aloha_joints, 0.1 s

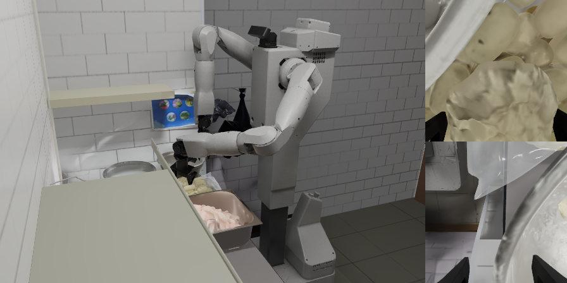R joints 59 -191 -9 116 -103 -4 3, 399 -112 124, -1 -1 -100, 100 0 -1, 51. L joints 56 36 -80 -84 -19 -2 71, 572 63 85, -5 -18 -98, -65 76 -10, 87. Camera 1023 1691 913, -33 -88 -34, -94 35 0
[0.976, 0.623, -1.401, -1.471, -0.324, -0.043, 1.237, 0.97, 1.036, -3.328, -0.161, 2.032, -1.806, -0.069, 0.054, 0.57]

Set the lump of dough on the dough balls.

[0.976, 0.623, -1.401, -1.471, -0.324, -0.043, 1.237, 0.98, 1.036, -3.328, -0.161, 2.032, -1.806, -0.069, 0.054, 0.58]
